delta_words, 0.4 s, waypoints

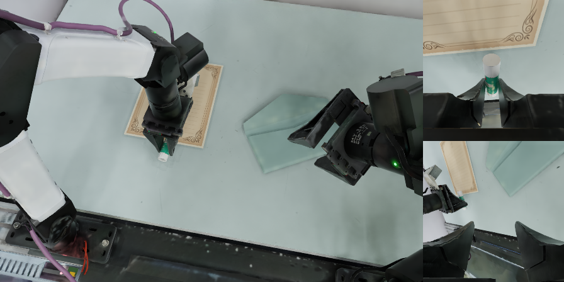R 169 527 292, -32 72 62, 71 61 -34, 67. L -93 645 361, 3 100 3, 96 -2 -29, 19. Camera 689, 0 87 50, 100 0 0

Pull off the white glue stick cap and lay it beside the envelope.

R left 41 down 4 away 14 tipnear 1 cw 7 tipleft 23 close 1 L right 42 up 43 away 21 tipaway 9 cw 8 tipright 17 close 19
